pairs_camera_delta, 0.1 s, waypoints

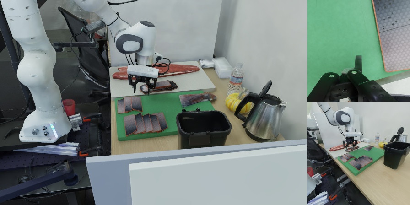R -60 -50 1224, -10 82 57, -99 -15 4, 66. Camera 741, 0 -82 -57

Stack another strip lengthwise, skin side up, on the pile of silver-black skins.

position x=-10 y=+8 z=-13 rotation rx=+0.6 ry=-6.4 rz=-3.8 grip=-1
